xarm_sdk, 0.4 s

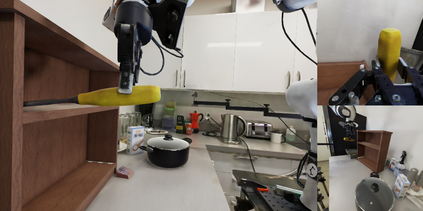R 535 271 366, -6 27 -96, -22 94 27, 34. Camera 424 530 354, 19 -98 -4, -98 -20 5
arm.set_servo_cartesian([535.4, 270.9, 365.6, 164.3, 0.3, -166.8])
arm.set_gripper_position(335)

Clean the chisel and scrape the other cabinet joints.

arm.set_servo_cartesian([539.2, 267.4, 368.0, 164.2, 0.3, -166.6])
arm.set_gripper_position(4)
